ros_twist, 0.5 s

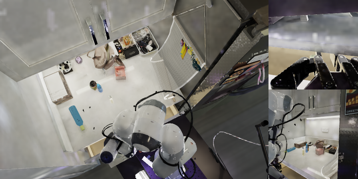R 273 224 -94, 23 -20 -95, 13 98 -18, 24. Camera 92 186 1379, 28 -19 -94, -56 -83 0

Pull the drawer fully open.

twist: {linear: {x: 0.009, y: 0.017, z: 0.110}, angular: {x: -0.08, y: 0.14, z: -0.03}}
gripper: {position: 0.024}
